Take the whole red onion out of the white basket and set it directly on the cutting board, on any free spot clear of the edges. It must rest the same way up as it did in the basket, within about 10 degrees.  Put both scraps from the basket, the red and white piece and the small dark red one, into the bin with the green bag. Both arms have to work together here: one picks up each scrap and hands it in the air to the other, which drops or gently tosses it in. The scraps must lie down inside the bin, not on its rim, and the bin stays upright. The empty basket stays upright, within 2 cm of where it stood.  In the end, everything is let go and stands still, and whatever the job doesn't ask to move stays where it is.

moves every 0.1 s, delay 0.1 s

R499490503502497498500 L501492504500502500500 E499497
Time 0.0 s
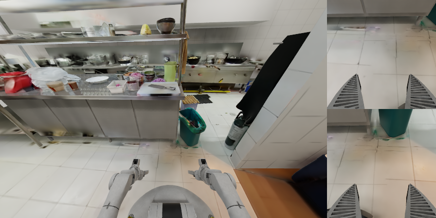C533 R561715344500588547600503496119e550606229 L446713346499587549600503498119e434605230 E500533

R499480506504493497500 L503485508501505499500
R498469508507488494495 L505473515502508499500
R500462510509486492495 L505467518502510499500
R499458511509485492494 L505464521502511499493
R500458512509485492500 L503464521502511500493
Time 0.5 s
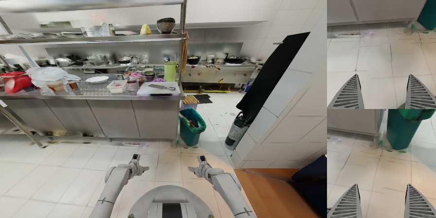C533 R559700349498583556599493513113e557605222 L448703351506587550599501486117e428604233 E500533

R500458511509485492494 L504463521502511500494
R499458512510485492500 L504463521502511500500
R498457512510484492494 L503463521502511500495
R497457512509484492500 L503463521502511499500
R497457512509484492494 L504463521502511499495
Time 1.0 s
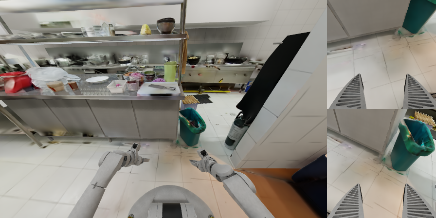C533 R559678356492573568590476536103e573603216 L452685361518585550594499467106e415600243 E500533

R496457512510484492500 L503463521502511500500
R497457511510485491494 L503463521502511500500
R497457510509485491500 L503462521502511500500
R496457509509485492495 L503462520502511500494
R495457509510485492500 L502461520502510500494
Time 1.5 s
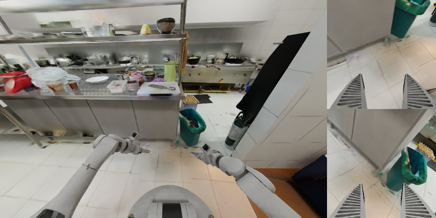C533 R556655362482562576573457553093e590597215 L455668370529583547586498449100e404591256 E500533

R493458506510484491495 L501460519502509500494
R492458505509484491500 L500460517502509500500
R491458504509485491495 L500461515502509500495
R491458504510485491500 L500460514502508500500
R490458502509484491495 L500459512501508500496
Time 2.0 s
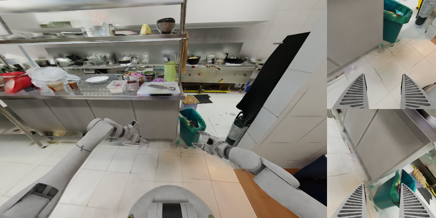C533 R554632366470552580550437560084e604588217 L458649377538582543576499435089e395579267 E500533

R489459501509484491500 L499458510501507500500e485467519
R488459500509485491495 L496458508501506501495
R487460498509485491500 L494458507501505502500
R487459498509485491500 L497457503501504501495
R487460497509485491500 L497457501501504501500
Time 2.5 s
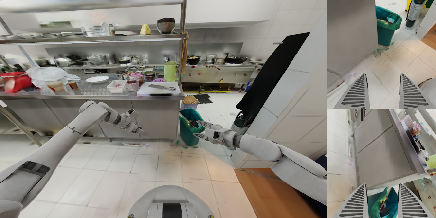C533 R549609368457544578523421557077e614580220 L458629379543582538568499426081e389564275 E500533

R487460497509485491494 L497458497500503501500
R487460496509485491494 L495458495500502501500
R486459496509485491495 L495459492500502501495
R486458496509485491500 L494460490500501502495
R486456496510485491500 L487459493501498504495
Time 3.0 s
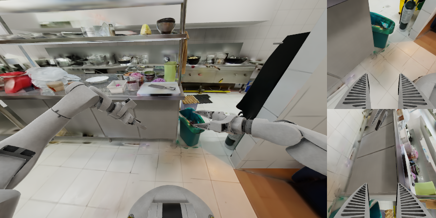C533 R543588366443540572496411546069e621573227 L459610375546582534563497422075e384549277 E500533

R486455496510486491500 L484457493501497504500
R487455496510486491495 L483456491501497503500
R487455496510485491495 L484457489501497503500
R487455495510485491495 L486459487501496503500
R487454496511486490500 L486455488502496503500
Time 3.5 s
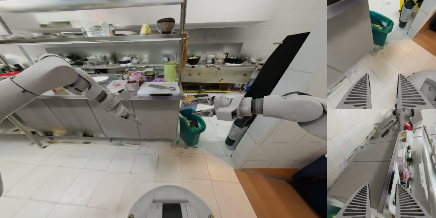C533 R535564364431538561470408524062e626562241 L455592365541585532566496425071e379521272 E500533

R487454496511486490500e507472533 L486453489502496503494
R487453496511486490500e506467534 L488449491503496503494
R488449497512486491495 L489444490504496503500
R488449496512485491495 L489439486504496503500e504448472
R488452495511485490500 L489435482503496503500e507444467
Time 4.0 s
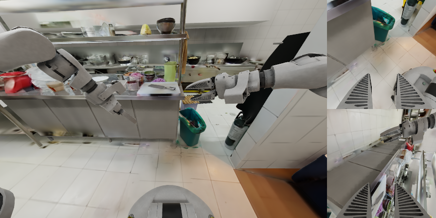C533 R529546361423540550455411502057e630549255 L451582357536588530569496428064e379504267 E500533

R489436497514485490500e489490563 L488431479503495503500e511437460
R487423496517482489495e475499583 L485427477503495503494e516434454
R479414493519479488495e466491596 L482424475503494504494e520433449
R478428492517482490500e470486579 L483436482504494503500e516448455
R480445492514486492500e477482556 L485450491505495502500e512465464
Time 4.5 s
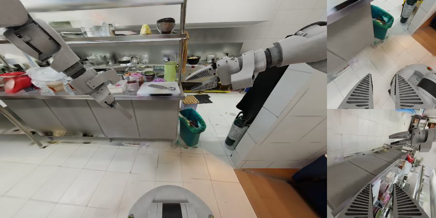C533 R527532361421545541446417486050e627545272 L449567348533590528571496430058e382488259 E500533

R487462494509492496500e488485528 L491465501506497501500e506482477
R496482498504498500500 L498483504504499500500
R499495499 L500495501
hold
hold
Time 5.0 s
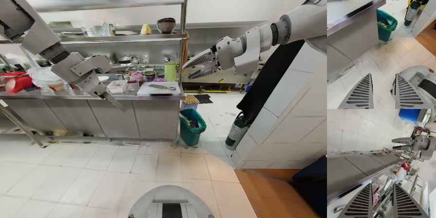C533 R522521359419545538444422472050e622541285 L446557347531589533573500432058e385480251 E500533

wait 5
B504502500
B508505500
B513507500
B516509500
B518511500
B519511500
B519512500
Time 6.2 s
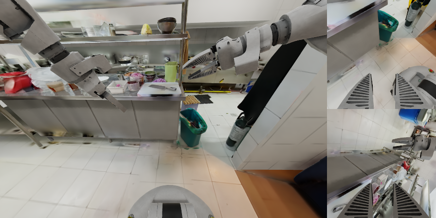C533 R524522360419545538444422472050e624543285 L448559348531589534574500433058e387482251 E500533

B519512500
B519512500
B519512500
B519511500
B519511500
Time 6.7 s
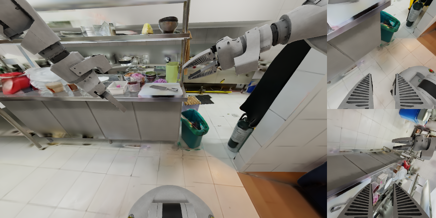C533 R525526359419545537444422472050e625546285 L449562346530589534574500433058e388485249 E500533

B519511500
B519512500
B519512500
B519512500
B519512500
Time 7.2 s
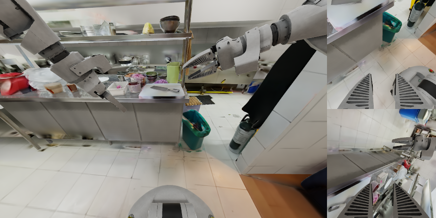C534 R524527356419545538444422472050e623547281 L448563344531589534574500432058e386486248 E500533

B519512500
B519512500
B519511500
B519511500
B519511499
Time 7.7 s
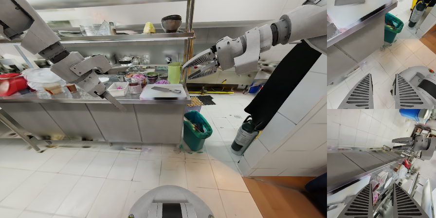C533 R522525359419545538444422472050e622545285 L446561348531589534574500433058e385485251 E500533

B519512499
B519512500
B519512500
B519512500
B519512500
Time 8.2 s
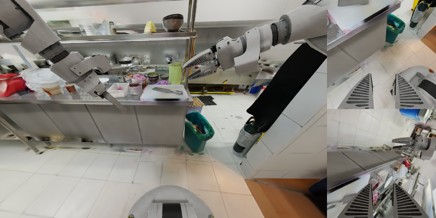C533 R522526358419545538444422472050e621547283 L446562346531589534574500433058e384486249 E500533

B519512500
B520511500
B520511500
B520511500
B519512500
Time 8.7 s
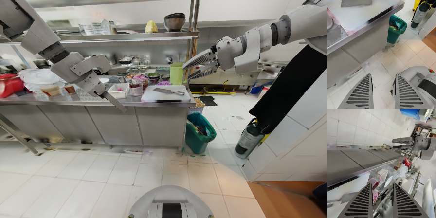C533 R525524359419545537444422472050e625545285 L449560347531589534574500433058e388484250 E500533

B519512500
B519512500
B519512500
B519512500
B519512500
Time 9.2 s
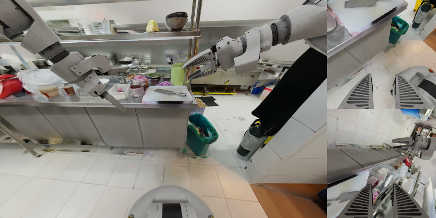C533 R524524359419545537444422472050e624544285 L448560347531589534574500433058e388483250 E500533

B519511500
B519511500
B519511500
B519512500
B519512500
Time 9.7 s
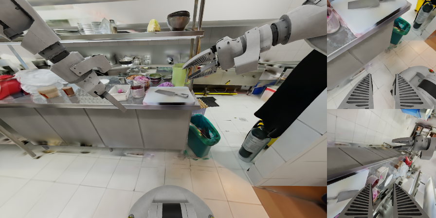C533 R523525360418545537444422472050e624545287 L448561347530589534575500434058e388484249 E500533

B519512500
B519512500
B519512500
B519512500
B519511500
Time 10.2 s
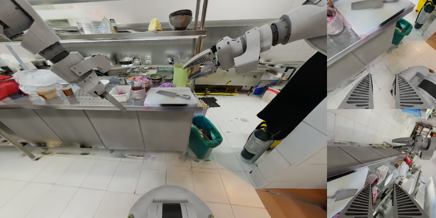C533 R523521357419545537444422472050e624542283 L447557345531589534574500433058e387481248 E500533

B519511500
B519511500
B519512500
B519512500
B519512500
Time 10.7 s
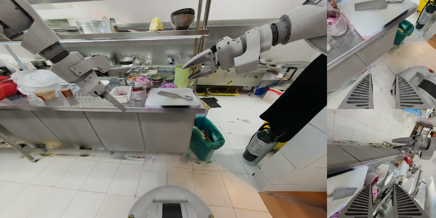C533 R526523359419545537444422472050e626543285 L450559347531589534574500433058e389482250 E500533

B519512500
B519512500
B519512500
B519511500
B519511500
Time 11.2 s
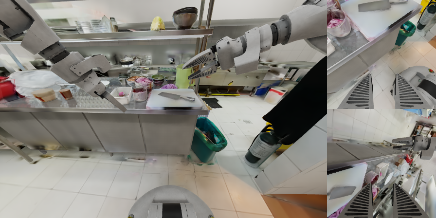C533 R524525357419545538444422473050e624545282 L448561346531589534574500432058e387484249 E500533

B519511500
B519512500
B519512500
B519512500
B519512500
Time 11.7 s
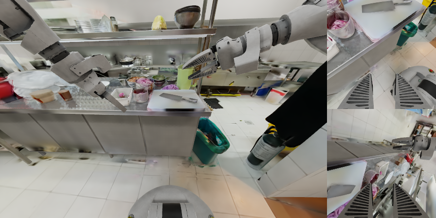C534 R525527359419545537444422472050e625547285 L449563347531589534574500433058e388487250 E500533

B519512500
B519512500
B519511500
B519511500
B519511499
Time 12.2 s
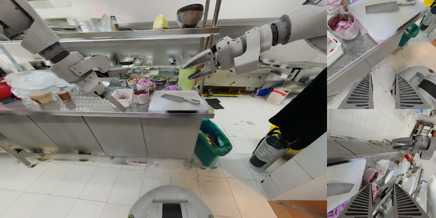C534 R523520358419545538444422472050e623541284 L447556347531589534574500433058e386480250 E500533

B519512500
B519512500
B519512500
B519512500
B520512500
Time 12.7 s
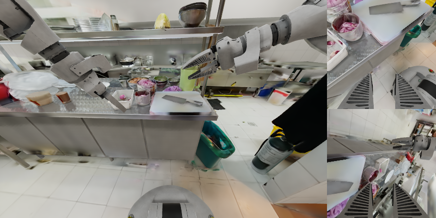C533 R525522358419545537444422472050e626543285 L450558346530589534574500433058e389482248 E500533

B519512500
B520512500
B519511500
B519511500
B519511500
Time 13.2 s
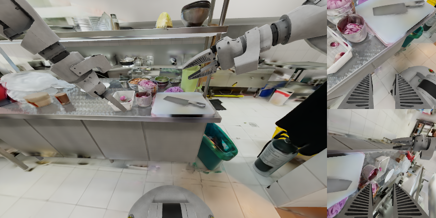C533 R524524360419545538444422472050e623544286 L448560349531589534574500432058e386483252 E500533

B519512500
B519512500
B519512500
B519512500
B519512500
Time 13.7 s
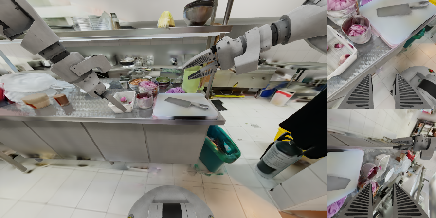C534 R524529355419545539444422473050e623549280 L448565344531589533573500432058e385488248 E500533

B519512500
B519511500
B519511500
B519511500
B519512500
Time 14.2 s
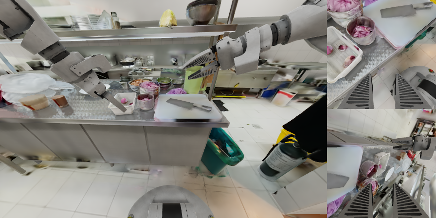C533 R525523359419545538444422472050e624543285 L449559347531589534574500433058e387482251 E500533

B519512500
B519512500
B519512500
B519512500
B519512500
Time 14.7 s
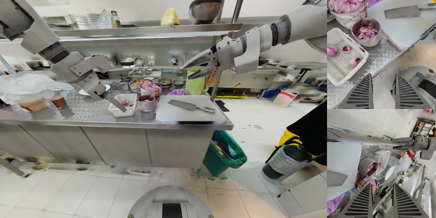C533 R528525356419545538444422472050e628546281 L452561344531589534574500433058e391485247 E500533

B519511500
B519511500
B519511500
B519512500
B519512500
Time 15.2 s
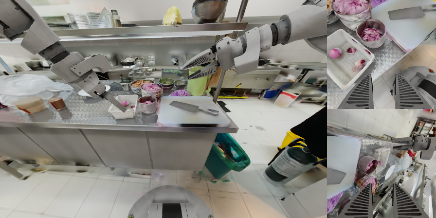C533 R524519357419545538444422473050e624540283 L448555346531589534574500432058e387479249 E500533

B520512500
B520512500
B520512500
B519512500
B519512500
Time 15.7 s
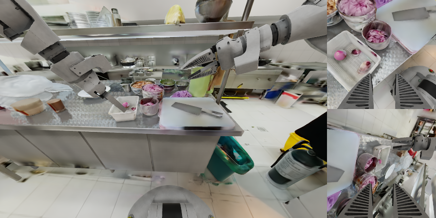C533 R522527358419545538444422472050e622547284 L446563346531589534574500433058e384486249 E500533

B519511500
B519511500
B519511500
B519512500
B519512500
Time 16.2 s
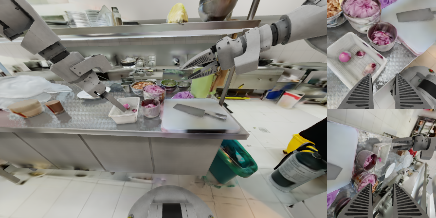C533 R519522361418545537444422472050e619542288 L443558348530589534575500434058e383481251 E500533

B519512500
B519512500
B519512500
B519511500
B519511500
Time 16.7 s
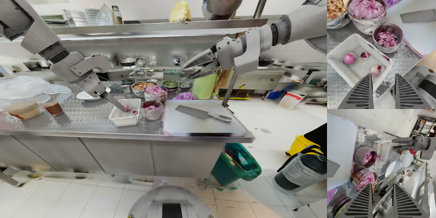C533 R524523356419545537444422472050e624543283 L448559344531589534574500433058e387483247 E500533

B519511500
B519512500
B515509500
B510507500
B506505500
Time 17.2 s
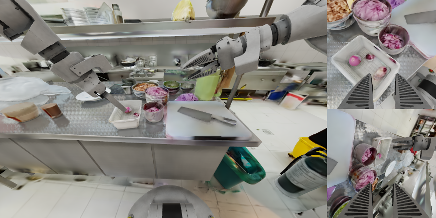C533 R524524359419545537444422472050e624545285 L448560347531589534574500433058e387484250 E500533

hold
hold
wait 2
L501502500e502497501
L504505498497499499500e505493503
L509506496495497499500e509487506
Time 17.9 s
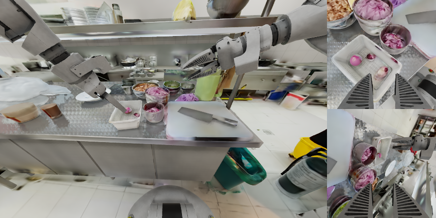C533 R525524360419545537444422472050e625544286 L450561348531589533574499433058e389482252 E500533

L509511497494494499500e513482509
L508514498492492499500e517479510
L506511501492489499500e520477511
L501513503492486499500e522477511
L497511506492485500500e523478511
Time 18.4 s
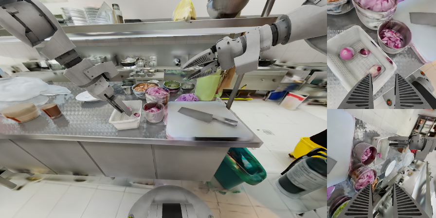C533 R525524360419545537444422472050e625544286 L455566346531592525583487446058e396473257 E500533

L494507509494484501500e523480511
L490509509494483502500e522483510
L488506509495485502500e520486508
L489504508497489502500e516489506
L492503505499493502500e510494503
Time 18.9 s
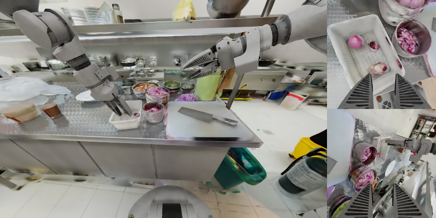C533 R525524360419545537444422472050e625544286 L451570349524595521594482472058e406465261 E500533

L496501503500497501500e504497501
hold
hold
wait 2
L502505502
L502511503
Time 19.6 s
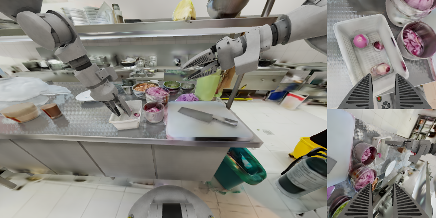C533 R525524360419545537444422472050e625544286 L450571350522595522596483476058e408464262 E500533

L503516501
L503515501
L503515501e491510509
L503516501e490512510
L505518500
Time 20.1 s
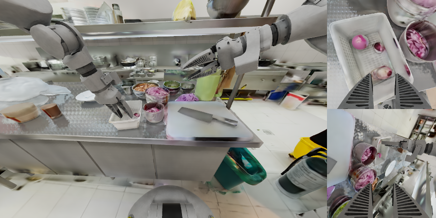C533 R525524360419545537444422472050e625544286 L451577352521595523596484476058e406466265 E500533

L504515500
L503514501
L503515502e491512510
L504516501e490515510
L504516499
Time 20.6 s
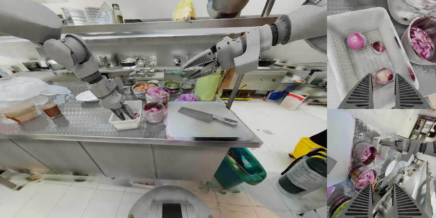C533 R525524360419545537444422472050e625544286 L453584354522595523596484476058e404470269 E500533

L503513500
L503512500
L503508499499500500495
L502503498499500500495e495506503
L501501499499500500494e495506502
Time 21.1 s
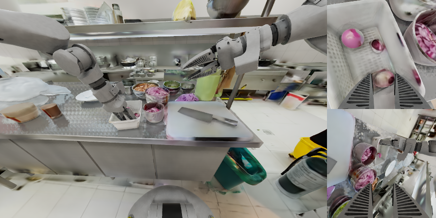C533 R525524360419545537444422472050e625544286 L454588355522595522596484476054e402473271 E500533

L500503497499500499494
L500502497499500500494
L500501498500501500494
L500501498500501500494
L501501498500500500494
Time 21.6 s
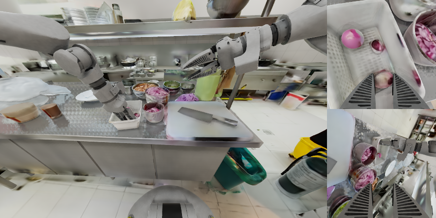C533 R525524360419545537444422472050e625544286 L454588355522595522596483477045e401474272 E500533

L501501499500500500495
L500500500500500500507
L498491497
L496482495
L493468496
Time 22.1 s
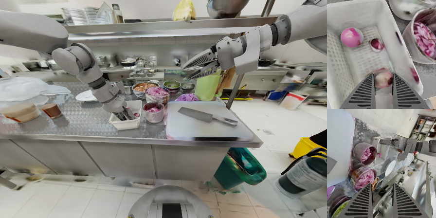C533 R525524360419545537444422472050e625544286 L453586353522595521596483476045e401473269 E500533

L491460495
L499457498504504499500
L507457501508508497500
L516462504509511495500
L521468505510512495500
